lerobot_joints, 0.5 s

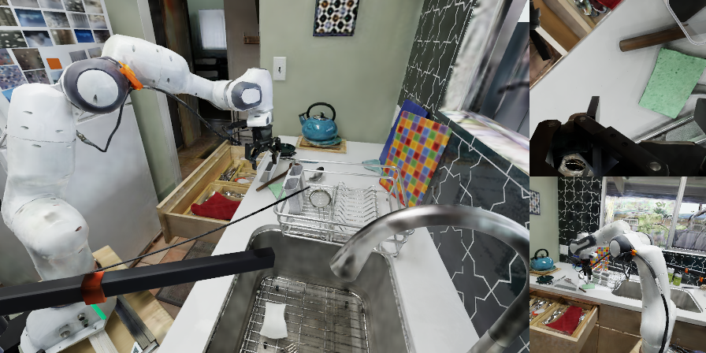R joints 7 19 -19 -93 -2 110 96, 634 -133 357, -6 -14 -99, 96 -28 -2, 88. Camera -7 -683 796, 66 57 -49, 65 -76 0
{"j1.pos": 7.1, "j2.pos": 18.7, "j3.pos": -18.6, "j4.pos": -92.7, "j5.pos": -2.3, "j6.pos": 109.5, "j7.pos": 95.6, "grip.pos": 100}

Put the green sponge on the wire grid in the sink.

{"j1.pos": 9.8, "j2.pos": 34.4, "j3.pos": -20.6, "j4.pos": -73.4, "j5.pos": -7.2, "j6.pos": 103.1, "j7.pos": 109.5, "grip.pos": 100}
